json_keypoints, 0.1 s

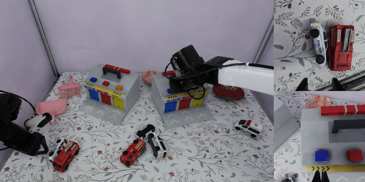R 422 -102 187, 66 19 -73, 28 -96 1, 0. L 184 387 94, 22 -23 -95, -34 -93 15, 34. Camera -173 39 657, 77 2 -64, 2 -100 -1
{"right": {"points": [342.9, -124.8, 274.2, 419.3, -92.7, 186.9, 424.9, -111.9, 187.0]}, "left": {"points": [157.4, 414.7, 207.5, 174.4, 362.0, 97.7, 192.7, 411.9, 89.7]}}

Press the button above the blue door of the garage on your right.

{"right": {"points": [388.0, -116.6, 257.2, 455.7, -84.8, 162.9, 461.4, -104.0, 162.6]}, "left": {"points": [166.4, 394.8, 172.9, 191.4, 351.9, 60.4, 208.4, 402.5, 57.6]}}
